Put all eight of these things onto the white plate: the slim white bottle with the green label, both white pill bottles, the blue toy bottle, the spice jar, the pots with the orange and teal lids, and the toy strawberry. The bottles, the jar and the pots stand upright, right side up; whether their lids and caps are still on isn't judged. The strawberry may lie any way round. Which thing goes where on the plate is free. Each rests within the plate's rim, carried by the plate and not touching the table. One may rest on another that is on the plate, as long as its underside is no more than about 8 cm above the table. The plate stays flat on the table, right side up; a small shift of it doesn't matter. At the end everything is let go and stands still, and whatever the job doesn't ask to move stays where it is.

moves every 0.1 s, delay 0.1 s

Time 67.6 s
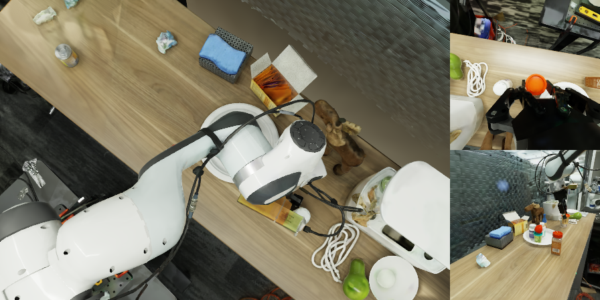C580 R527779264483594471416502555051e436677233

R495499550500556503490
R494497550501556503490
R493496549501555503490
R492495548501554503490
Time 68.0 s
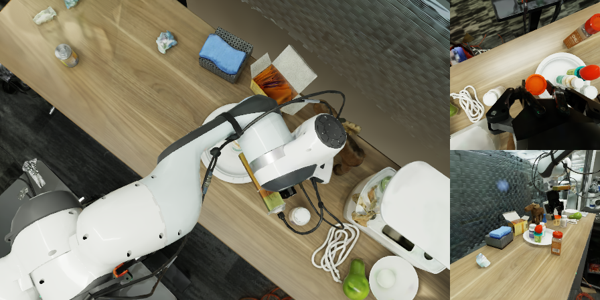C580 R526781281470595489467501594051e441684238

R492495541500546504490
R492495534500538503490
R494503524501525503490
R495512517501516502490
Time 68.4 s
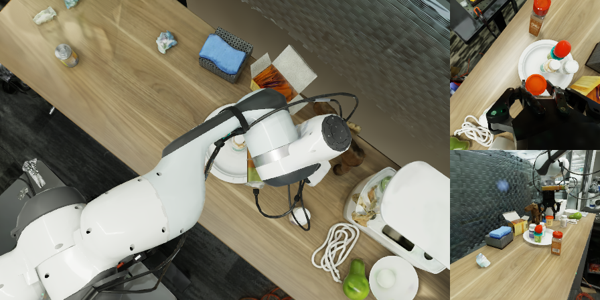C580 R525780291467594501508501600051e442686239

R495523513502508502490
R493532512502505502490
R493529510502503502490
R492521507
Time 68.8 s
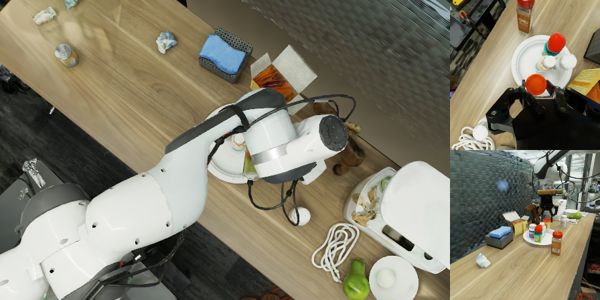C580 R525788294467594503514502599051e443688241

R493510505
R493501504
R494496504503501501490
R493495503503501501490
